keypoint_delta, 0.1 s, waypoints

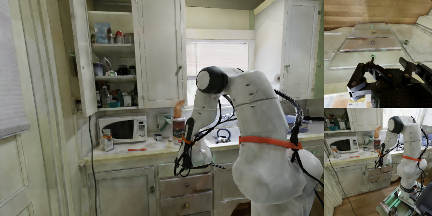R 136 510 772, -15 87 48, -98 -9 -15, 88. Camera 440, 0 10 100, 100 4 0

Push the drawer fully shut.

R499502502500501501500500501
